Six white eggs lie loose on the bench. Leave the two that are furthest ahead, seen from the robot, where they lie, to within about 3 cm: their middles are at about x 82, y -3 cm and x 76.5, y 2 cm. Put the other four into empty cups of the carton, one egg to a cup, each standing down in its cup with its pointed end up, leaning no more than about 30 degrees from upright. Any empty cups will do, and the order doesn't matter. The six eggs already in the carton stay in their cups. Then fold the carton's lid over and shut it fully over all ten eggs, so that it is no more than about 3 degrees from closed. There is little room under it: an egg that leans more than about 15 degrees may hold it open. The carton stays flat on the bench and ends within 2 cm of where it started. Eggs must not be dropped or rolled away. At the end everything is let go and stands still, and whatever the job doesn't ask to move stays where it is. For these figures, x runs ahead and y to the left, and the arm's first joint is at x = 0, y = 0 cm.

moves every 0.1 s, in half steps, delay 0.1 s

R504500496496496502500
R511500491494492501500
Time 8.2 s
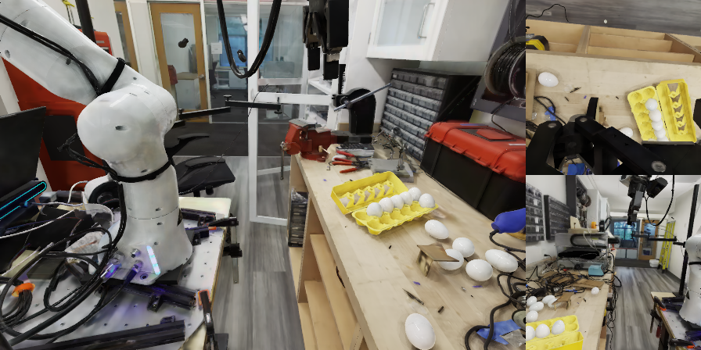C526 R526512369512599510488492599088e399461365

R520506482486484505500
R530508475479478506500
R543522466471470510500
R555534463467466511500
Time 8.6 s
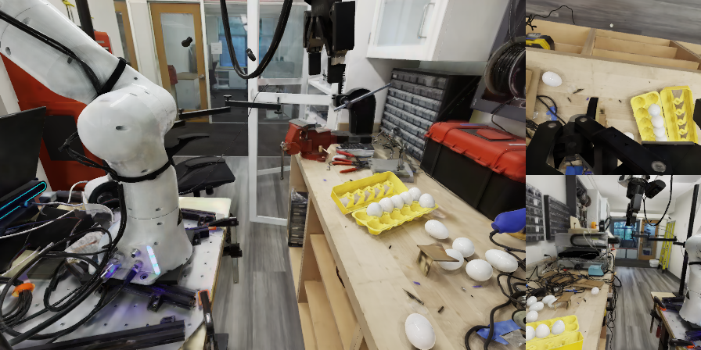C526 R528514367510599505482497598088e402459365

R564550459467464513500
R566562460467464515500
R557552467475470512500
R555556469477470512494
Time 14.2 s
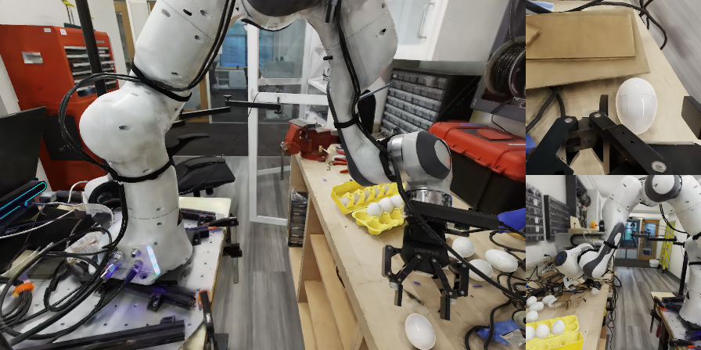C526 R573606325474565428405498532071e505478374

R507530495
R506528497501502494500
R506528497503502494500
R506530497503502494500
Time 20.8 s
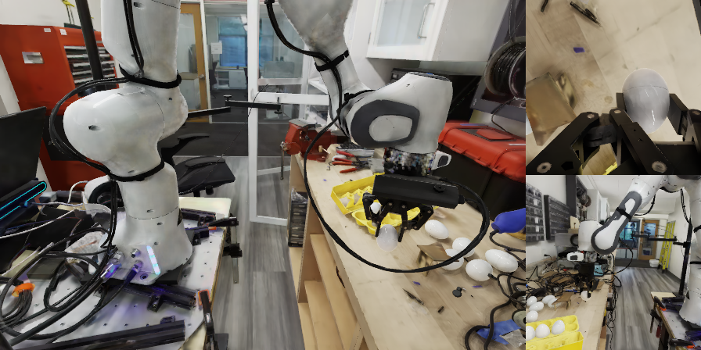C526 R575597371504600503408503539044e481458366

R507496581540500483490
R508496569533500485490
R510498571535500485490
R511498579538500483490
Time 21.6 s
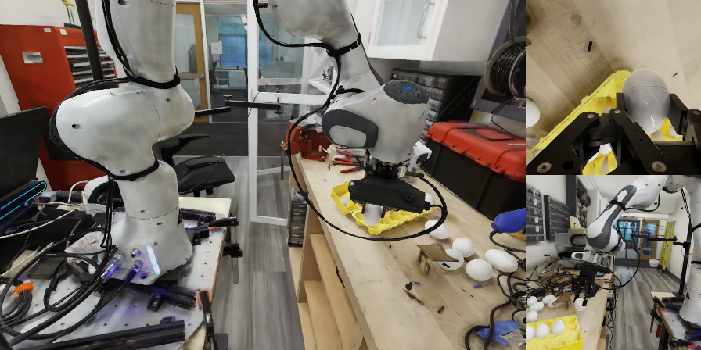C526 R575596393517592536408501540043e480458364

R523514558533502487490
R524514552531502487490
R526512548529502489490
R530508545527502488490
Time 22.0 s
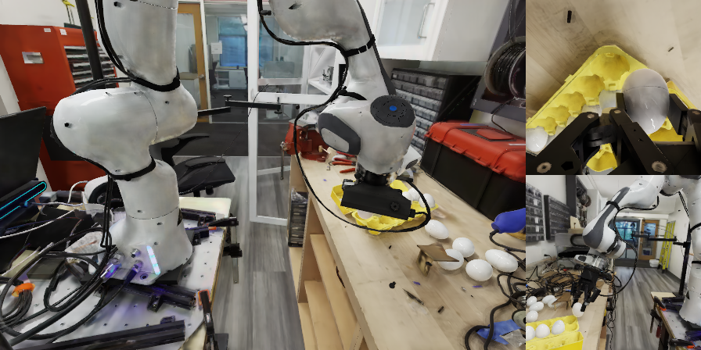C526 R574597401522584549409500541043e482459361

R533506537523502490490
R535504533521502490490
R535504531521502490490
R535506531521502490490
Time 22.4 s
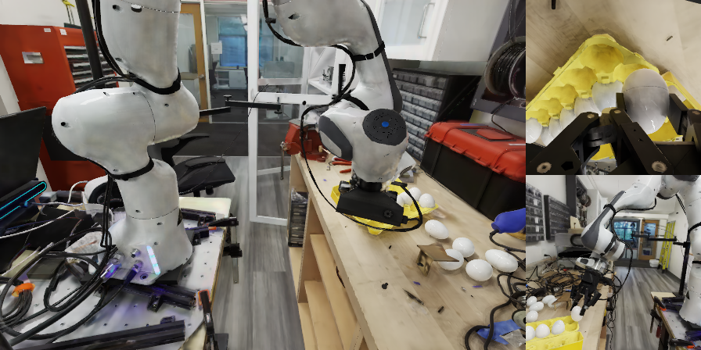C526 R574598405524580556409499541043e484461358

R535506531523502490490
R535506531523502490490
R534502525519502492490
R534500521515502493490
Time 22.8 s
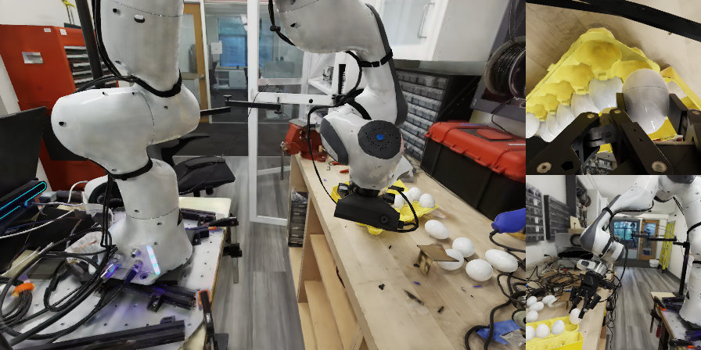C526 R574600407526575560409499541043e487463355

R532496519512502495490
R533492517510502495490
R531492517510502495490
R529492515510502495490
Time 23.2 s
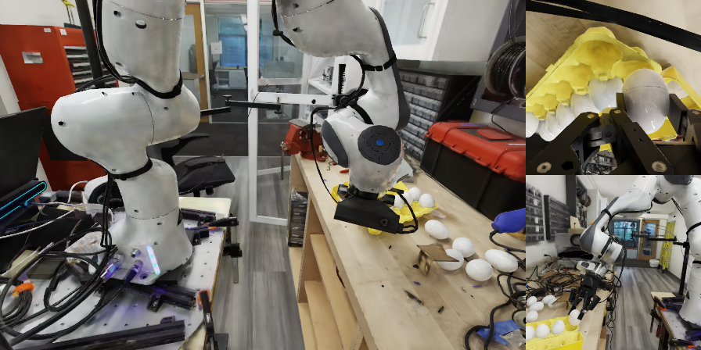C526 R575600408527574561409499541043e488464353

R525496514510502497490
R517498510506500499490
R510502505
hold
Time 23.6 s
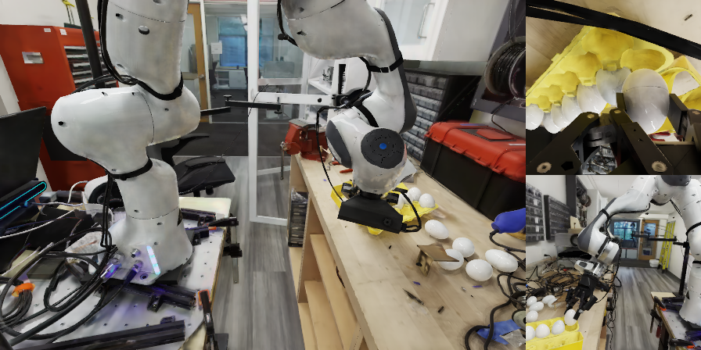C526 R578599409529571564409499542043e489465352

hold
R496500498
R496500496
R496500498
R496500498
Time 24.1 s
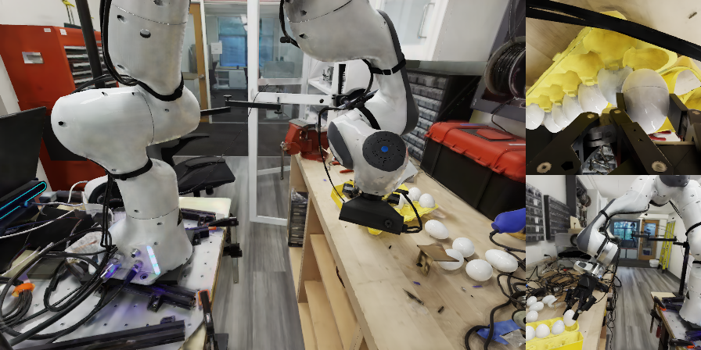C526 R579599410529571565409499542043e490466351

R496498500
R496498500
R496498500
R496498498
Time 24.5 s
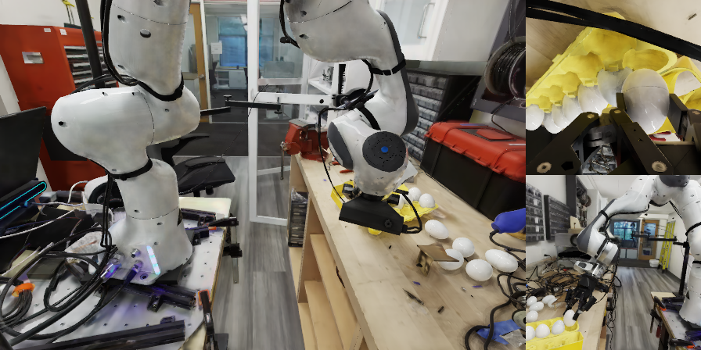C526 R578600410529571565409499541043e490466351

R498496498
R498496498
R496498498
R496500500
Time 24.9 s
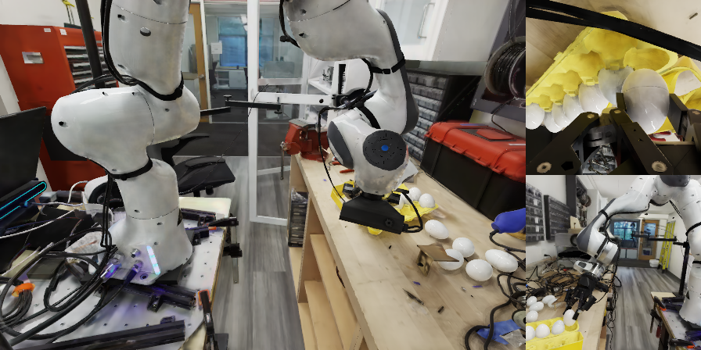C526 R579599410529571564409500541043e490466352

R494502499
R494502499
R494502499
R496502500
